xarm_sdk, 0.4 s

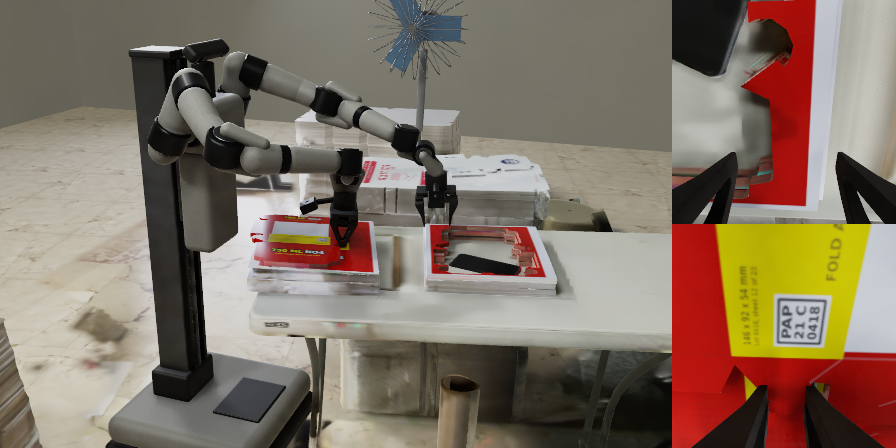R 401 -84 72, -5 -1 -100, -35 94 1, 21. L 599 107 84, 6 3 -100, -98 -21 -7, 63. Camera 947 -1660 726, -32 88 -34, 94 34 0
right.set_servo_cartesian([400.6, -84.4, 71.6, 179.6, -3.2, -159.5])
right.set_gripper_position(197)
left.set_servo_cartesian([599.0, 106.8, 84.1, -176.2, 0.7, -77.8])
left.set_gripper_position(591)

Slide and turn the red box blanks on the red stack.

right.set_gripper_position(0)
left.set_servo_cartesian([592.0, 107.6, 92.9, -178.1, 0.6, -77.3])
left.set_gripper_position(597)
